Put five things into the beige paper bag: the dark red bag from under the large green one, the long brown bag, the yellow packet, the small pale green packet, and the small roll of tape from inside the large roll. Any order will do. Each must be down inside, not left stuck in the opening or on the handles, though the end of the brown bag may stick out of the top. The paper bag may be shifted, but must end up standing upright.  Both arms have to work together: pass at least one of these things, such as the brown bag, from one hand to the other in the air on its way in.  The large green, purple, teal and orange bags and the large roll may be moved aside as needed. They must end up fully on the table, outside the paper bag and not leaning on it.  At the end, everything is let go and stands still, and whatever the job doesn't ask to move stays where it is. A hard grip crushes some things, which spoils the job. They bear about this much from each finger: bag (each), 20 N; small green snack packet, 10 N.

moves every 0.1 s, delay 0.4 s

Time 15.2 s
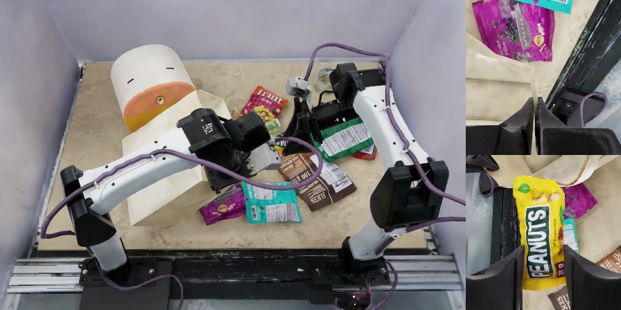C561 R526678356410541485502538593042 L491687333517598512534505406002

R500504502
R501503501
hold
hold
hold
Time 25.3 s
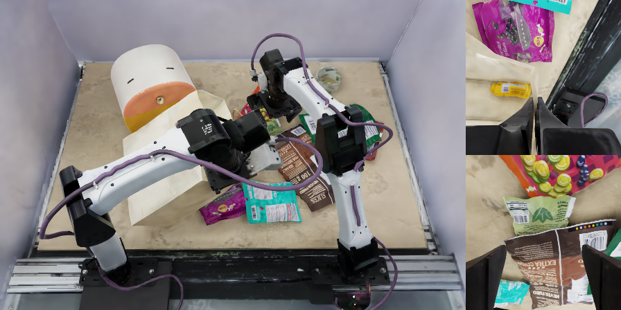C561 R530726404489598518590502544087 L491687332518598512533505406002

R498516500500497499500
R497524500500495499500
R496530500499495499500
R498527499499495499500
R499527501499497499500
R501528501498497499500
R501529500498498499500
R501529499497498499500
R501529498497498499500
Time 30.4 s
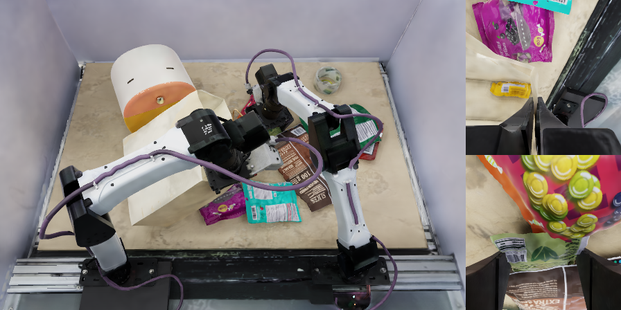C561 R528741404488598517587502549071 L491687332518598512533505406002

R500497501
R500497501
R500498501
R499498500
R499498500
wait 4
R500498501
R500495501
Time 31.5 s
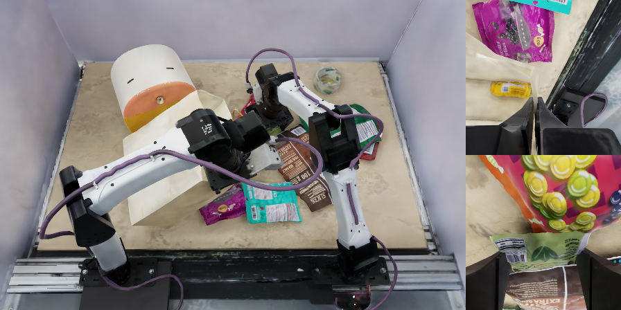C561 R528741404488598517587502549071 L491687332518598512533505406002

R498487503501500500500
R497479506502500501500
R493467513506500503500
R490460519509500505500
R485451522512499508500
R481445524514499512500
R476436521515498517500
R472428519516496521500
R468418515517494526500
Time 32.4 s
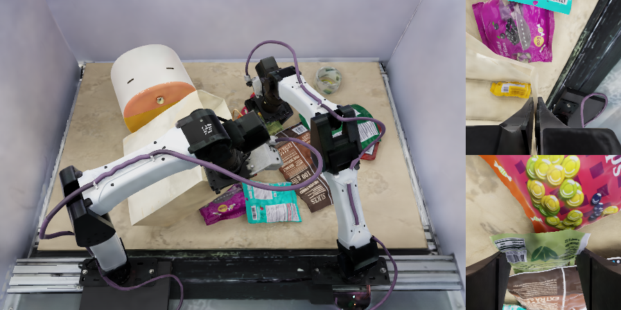C561 R526734408486596522587501549071 L491687332518598512533505406002

R464412512518492530500
R462412507517491531500
R461413504517489532500
R459417500516488531500
R456419498515487531500
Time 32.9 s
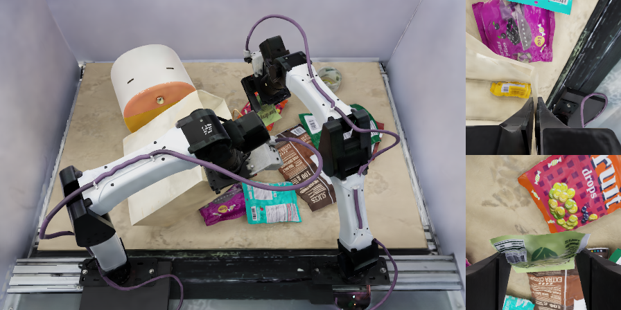C561 R518711413467587537585510552070 L491687332518598512533505406002

R455421493514485531500
R454422489514483531500
R454428480513480531500
R454433472513477530500
R454449460510473528500
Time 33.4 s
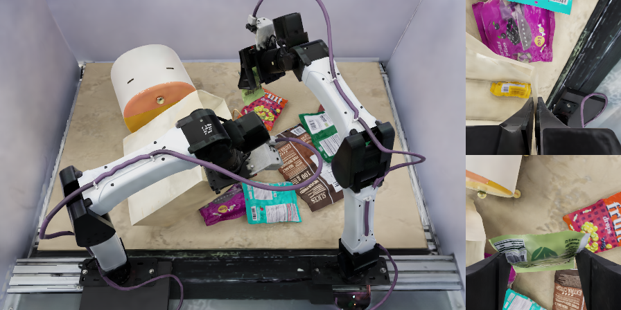C561 R508683412440565546574525562070 L491687332518598512533505406002

R455462453508469525500
R462477453506470521500
R470484457505472518500
R479488466505478514500
R485488475505482511500
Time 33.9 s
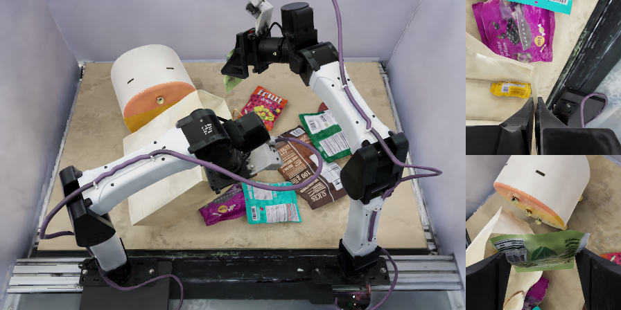C561 R496659404415535539551538577070 L491687332518598512533505406002

R489488484506488508500
R492491491505491505500
R493495494504494503500
R494498496503495502500
R494499498503496502500
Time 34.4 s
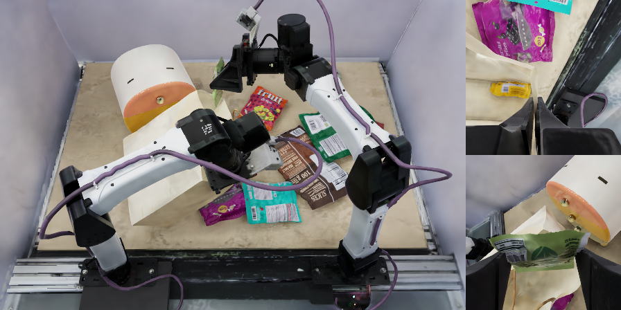C561 R486655390402517514520544588070 L491687332518598512533505406002

R494499498503496502500
R495500499502497502500
R496502500
R498504502
R499506502
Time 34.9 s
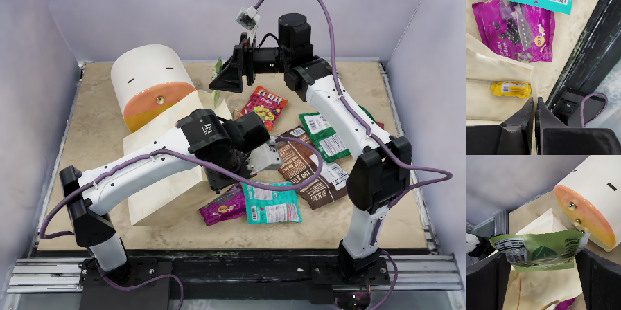C561 R486653388402514511516543589070 L491687332518598512533505406002

R499507502
R499508503
R499507502
R499506502
R500506502
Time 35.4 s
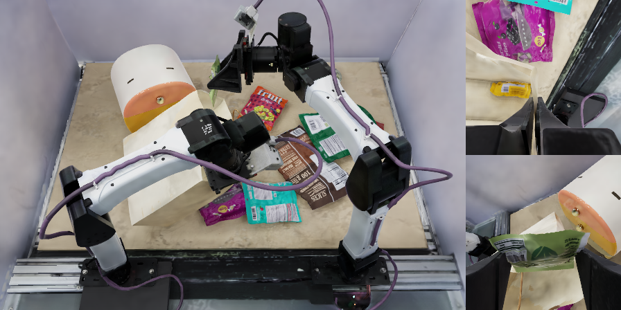C561 R485651387401511508512539591070 L491687332518598512533505406002

R500506502
R500505503
R499504502
R500502502
hold
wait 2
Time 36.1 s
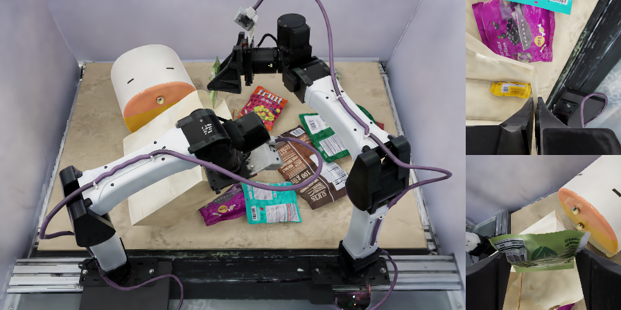C561 R485653387401512508512541590070 L491687332518598512533505406002

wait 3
R500501500
R500503500
R501516499
R501526498
R501526497501501499500
R500515497504501501500
R499503498507501503500
R499500498508501503500
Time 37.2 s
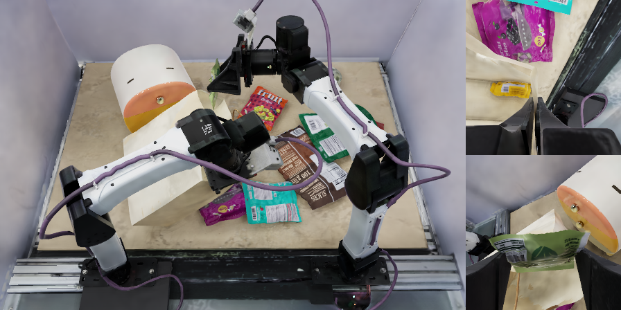C561 R484654388401512508512542590070 L491687332518598512533505406002

R499498497507500503500
R499493497507500503500
R499492497507500503500
R500494497506500503500
R500495496506500502500
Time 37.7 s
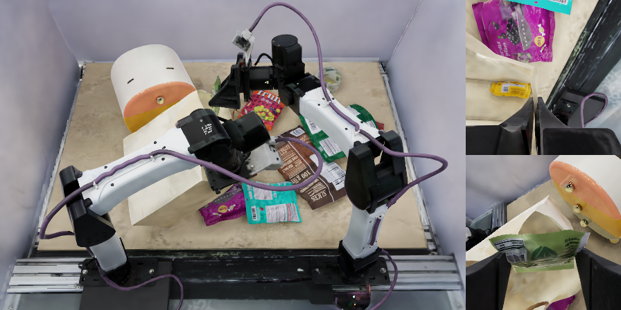C561 R484669387402516508514546587070 L491687332518598512533505406002

R500496496506500502500
R500493497505500502500
R500490497506500502500
R500488498506501502500
R500488497506501502500
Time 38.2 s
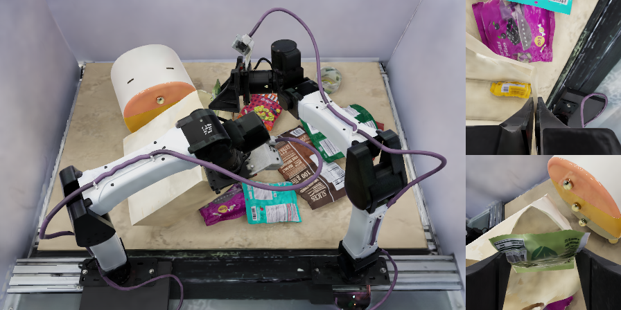C561 R484671387401515508514545588070 L491687332518598512533505406002

R500489497505500502500
R500488497505500502515
R501487497505500502515
R501488497505500502512
R501491498504500502500
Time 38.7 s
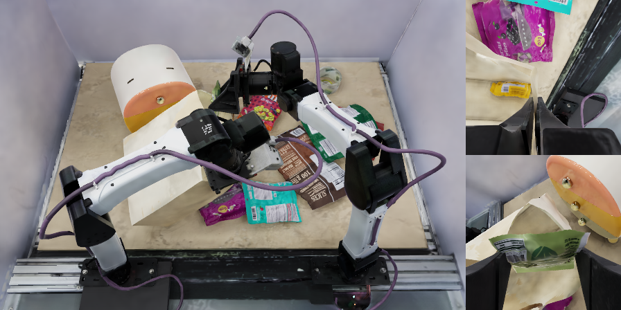C561 R484673387401515508514545588070 L491687332518598512533505406002

R500497500
R500503501
R500505501
R500505501
R500505501
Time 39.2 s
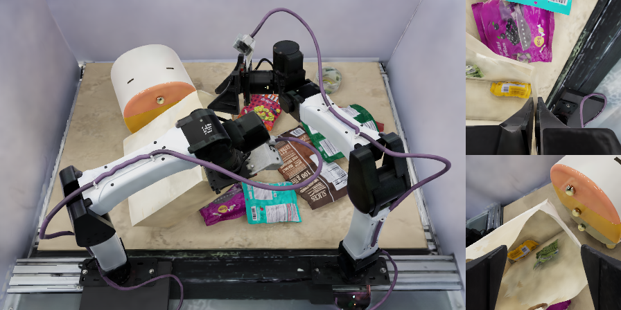C561 R484669386401512509513541590085 L491687332518598511533505406002

R500504501
R500504501
R500504501
R500504501
R500504501
R500504501
R500504501
R500504501
R500504500
R500504500
R500504500
R500503501
R500503500
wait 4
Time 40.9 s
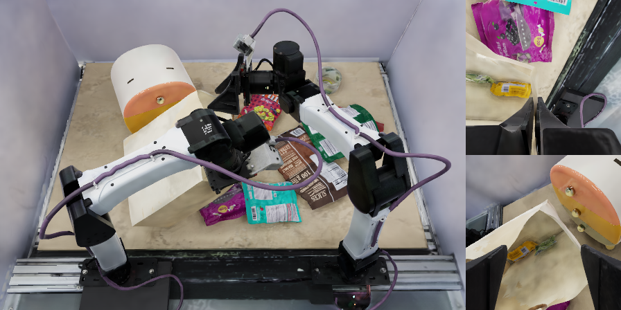C561 R484669386401512509513540591085 L491687332518598511533505406002

R500496500
R501493500
R502475502
R503457503
R509449512501503499495
R514453519501506498495
R528490537498515494494
R539523554495522490494
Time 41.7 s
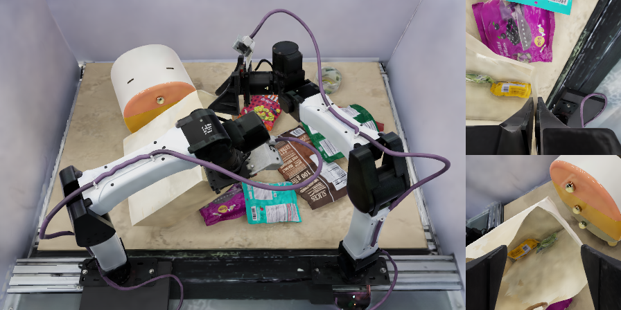C561 R484669386401513509514543589085 L491687333518598512533505406002

R549547564493527487495
R554553568493529486494
R557549566496530486494
R558543563498529485494
R559540561500529485494
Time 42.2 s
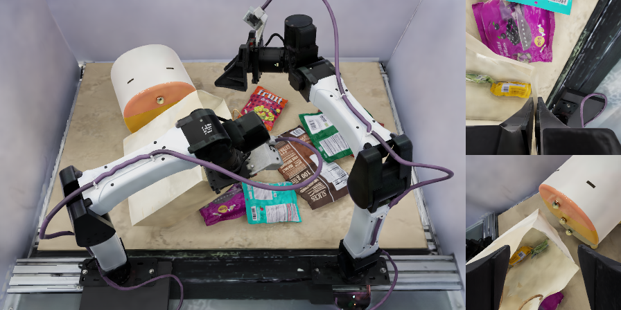C561 R492659396403517520525541588076 L491687333518598512533505406002

R561541561500528484494
R564539561502528484494
R566536561502528483494
R569534559503529483494
R570533558504529483494
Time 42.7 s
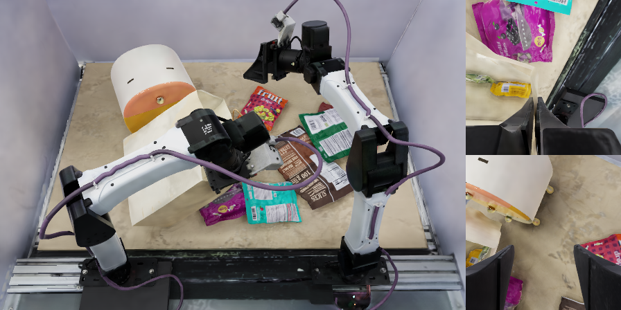C561 R513681419421537549561541568067 L491687333518598512533505406002

R572534555504529482494
R574533555505529482494
R575530554506528482494
R576527552507528482494
R569520545508526484494
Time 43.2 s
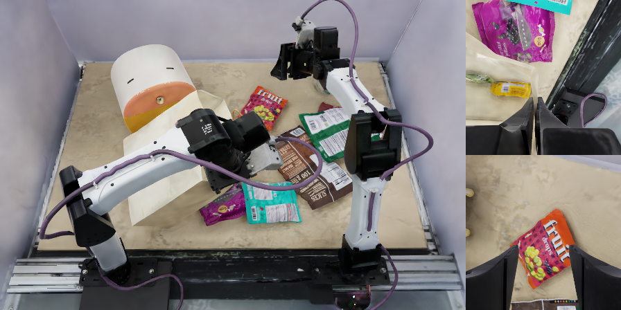C561 R536702438449553568586529541057 L491687333518598512533505406002

R562513539509523485494
R547501530509518488494
R535490525510513491494
R523481521510509494494
R516482516508506496494
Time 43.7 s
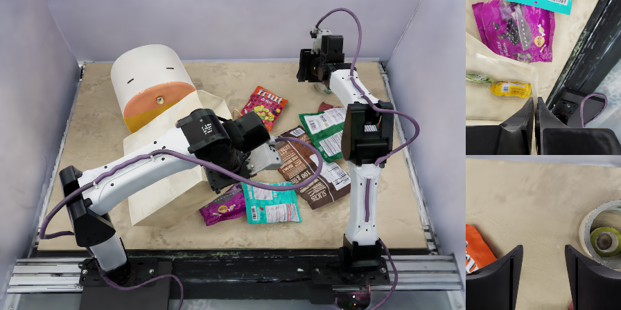C561 R561723453483563576599511513047 L491687333518598512533505406002

R512482515508504497495
R510481514508503497500
R509481513507503498500
R509481513507503498500
R508483512507503499500
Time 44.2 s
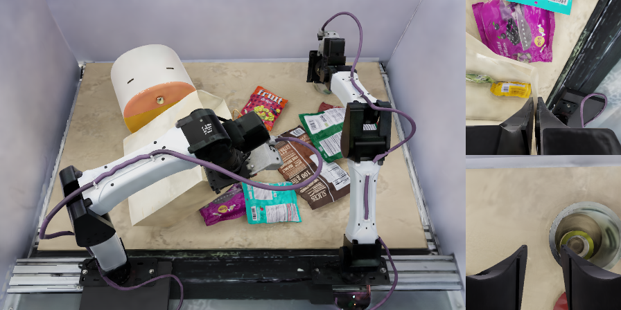C561 R569727456497562578600503502037 L491687333518598512533505406002

R506489508505502499500
R503496503
hold
hold
R498500499
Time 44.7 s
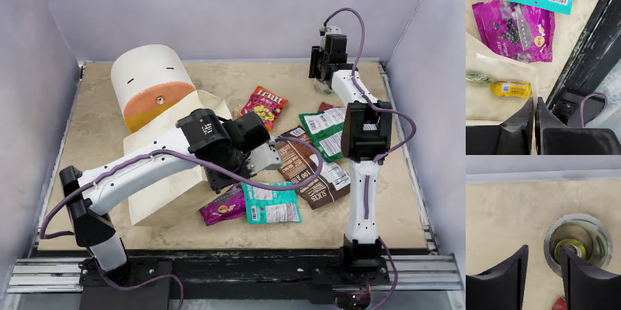C561 R571723459499558581600501500036 L491687333518598512533505406002

R498501499
R498501499
R498501499
R498501499
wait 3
R500501499
R501510502
R502517504
R502521505498500500500
R502522505
R501516506
R502509505
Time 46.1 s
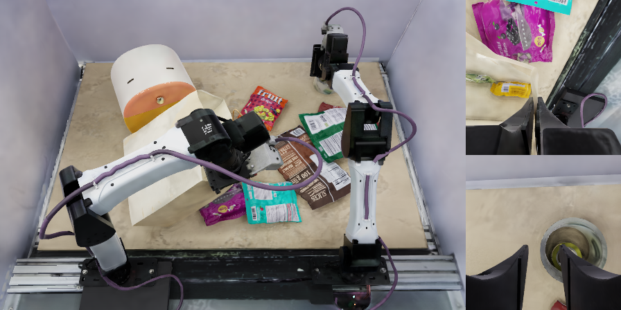C561 R572722460501557582600501499036 L491687333518598512533505406002

R502505507
R502504507
R502502507
R502503506
R502504506
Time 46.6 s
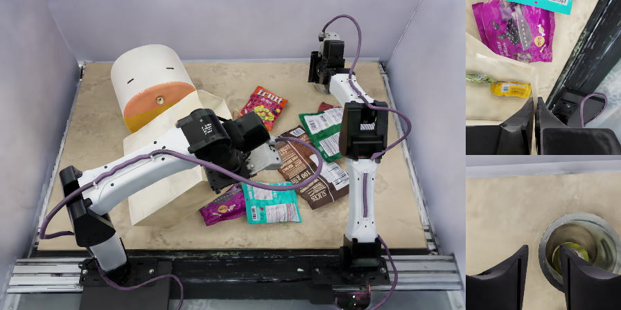C561 R572731461501560580600500499036 L491687333518598512533505406002

R502502506
R502501506
R501499505
R501497505
R501496504
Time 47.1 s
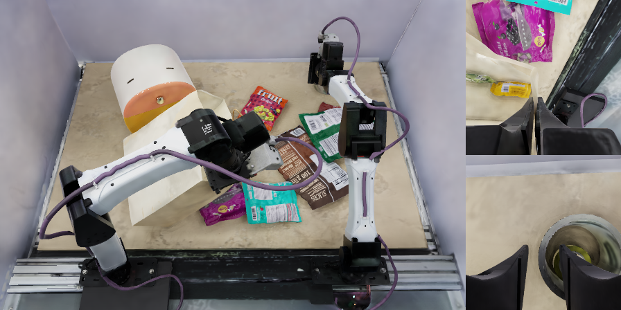C561 R572733461501560580600500499036 L491687333518598512533505406002

R502497504502500500494
R501497504502500500494
R502498503502500500487
R502500501501500500487
R501501500500500500487
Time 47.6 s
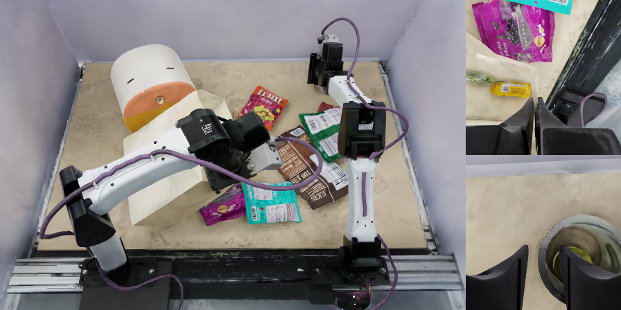C561 R572734462501560580600500499036 L491687333518598512533505406002

R501503499499500500488
R500503498499500500490
R499503498499500500492
R499503498499500500494
R499503498499500500495
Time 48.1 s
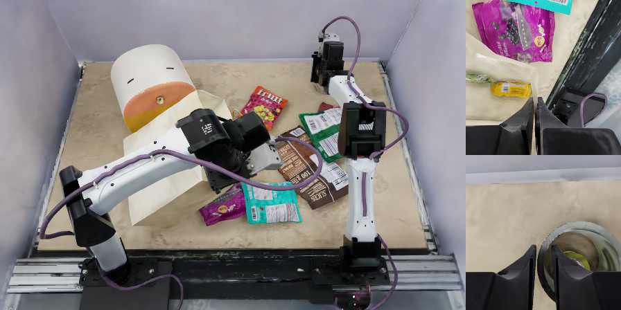C561 R572732463501557582600500499015 L491687333518598512533505406002

R500503498499500500495
R500503498499500500504
R500503498
R499503498
R500503498
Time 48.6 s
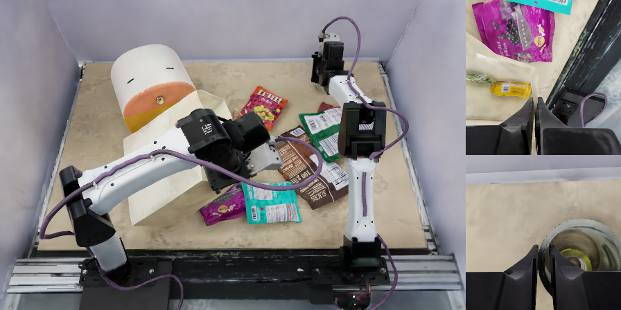C561 R572732463501557582600500499012 L491687333518598512533505406002

R499502498
R500502498
R500502498
R499502498
R500502498
R500502498
R500502498
R500502498
R500498498
R500494499500500500500
R500481499502500500500
R500468499504500500500
R500454499506500500500
R500441499507500500500
R498432501508500500500
R496425504510499500500
R496429506510499500500
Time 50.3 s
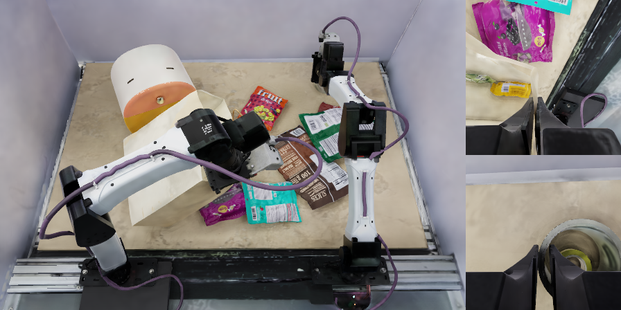C561 R572732463501557582600500499012 L491687333518598512533505406002

R481437507510497500500
R467444507509494500500
R468448506509495500500
R457449506510493501500
R453450506510492501500
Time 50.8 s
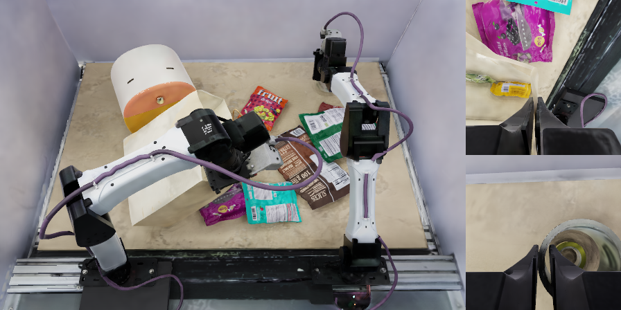C561 R572727461501558581600500499012 L491687333518598512533505406002

R457451505510493501500
R455455504510492501500
R454460503509492501500
R464460504509494501500
R473471505508496501500
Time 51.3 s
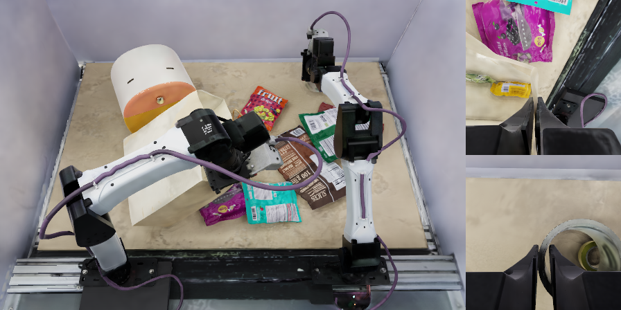C561 R560727460495559580600500506012 L491687333518598512533505406002

R481481506506497501500
R490482508506498501500
R494490508505499501500
R494497508505499501500
R494502508504499501500
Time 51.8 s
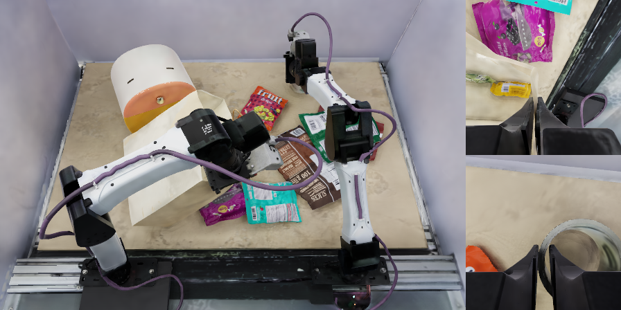C561 R547727458488559580599500514012 L491687333518598512533505406002

R494505508503499501500
R494506507
R494503507503499501500
R494497508504499501500
R494496508504499501500
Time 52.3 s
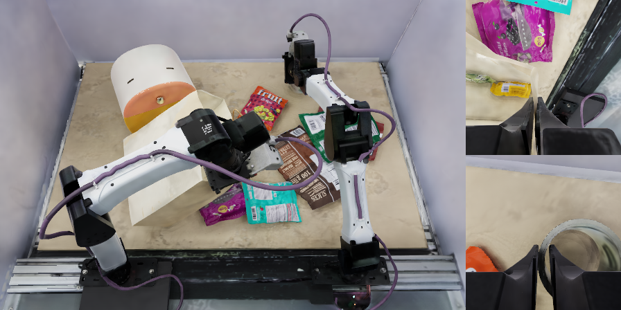C561 R546728458488559580599500515012 L491687333518598512533505406002

R494498507504499501500
R494500506503499501500
R494502505
R494502505
R495502504
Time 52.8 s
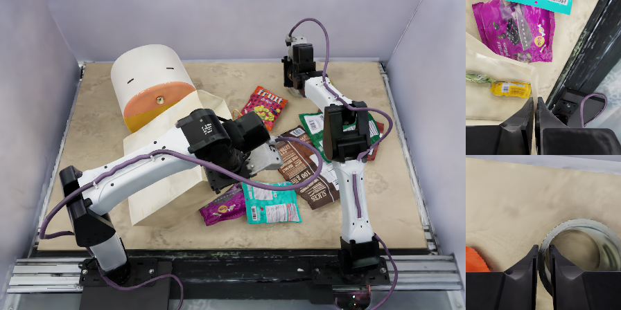C561 R546732458488560579599500514012 L491687333518598512533505406002

R495502503
R495502503
R495502503501499500523
R495502503501499500523
R495501503501499500519
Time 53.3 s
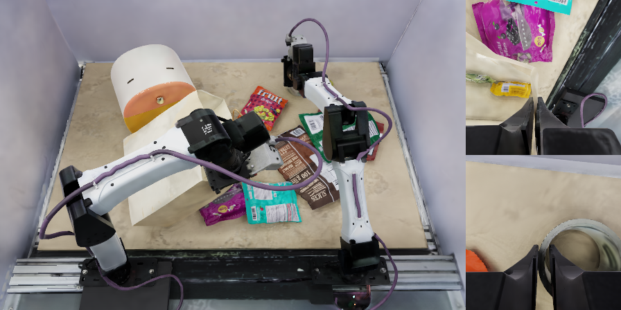C561 R546732459488559580599500515012 L491687333518598512533505406002

R495495503
R495493503
R495493503
R496493503
R499494502
